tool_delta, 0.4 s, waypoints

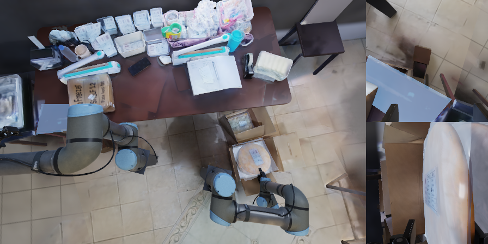R 665 1666 -99, -13 43 90, 6 90 -42, 62. L -848 920 93, 0 100 0, -81 0 -59, 87. Camera 1258, 0 98 20, 100 0 0

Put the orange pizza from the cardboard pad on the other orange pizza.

R502519510484500500521 L500500500500500500501
